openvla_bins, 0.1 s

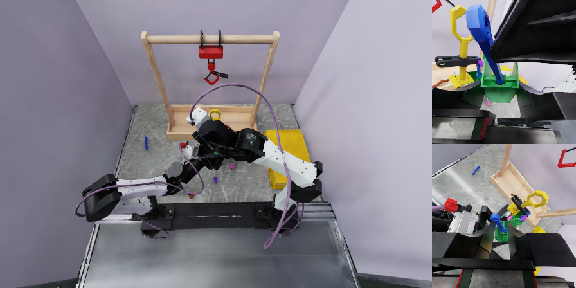R -34 -20 698, -48 -31 82, 70 -70 14, 30. L 11 25 776, 70 -71 10, 57 46 -69, 70. Camera 968, 0 -53 -85

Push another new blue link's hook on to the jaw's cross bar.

130 130 123 128 127 128 90 128 128 129 127 127 128 83
